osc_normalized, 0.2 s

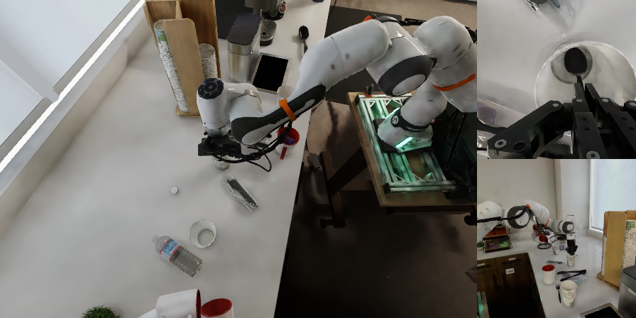R 764 117 92, 0 0 -100, 100 2 0, 8. Camera 695 539 857, 0 -45 -89, -100 1 0

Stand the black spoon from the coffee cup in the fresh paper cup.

[0.000, 0.000, 0.014, 0.000, 0.000, 0.000, 1.00]
